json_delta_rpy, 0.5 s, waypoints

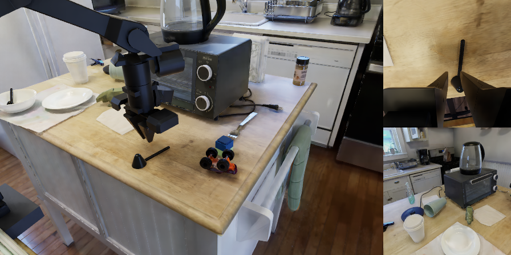R 313 -172 54, 0 0 -100, -22 -98 0, 19. Camera -68 -550 405, 71 46 -53, 52 -85 -4

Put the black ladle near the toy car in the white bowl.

{"arm": {"position": {"x": -12.4, "y": -11.4, "z": -3.6}, "rotation": {"roll": 0.3, "pitch": 0.4, "yaw": -2.0}, "grip": 0.23}}
